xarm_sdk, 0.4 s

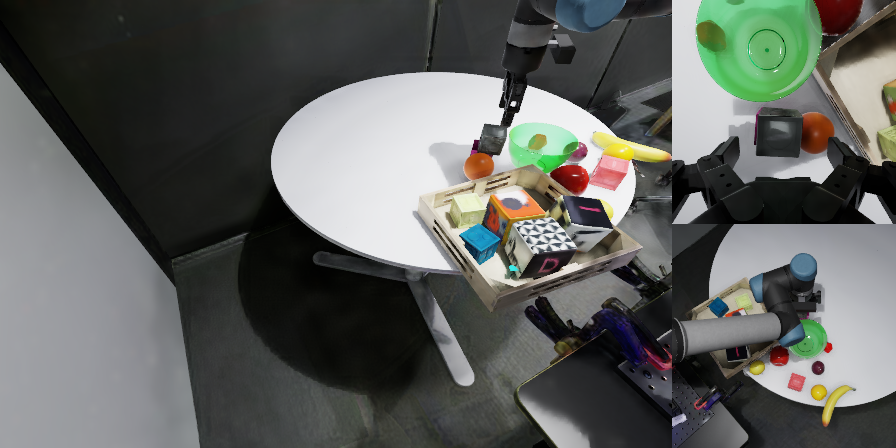R 627 -83 155, 0 0 -100, -75 66 0, 85. Camera 126 542 548, 66 -23 -71, -41 -91 -8
arm.set_servo_cartesian([627.4, -82.9, 154.6, -179.9, 0.2, -131.2])
arm.set_gripper_position(849)

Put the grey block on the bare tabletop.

arm.set_servo_cartesian([636.4, -81.0, 133.5, -180.4, 0.1, -135.0])
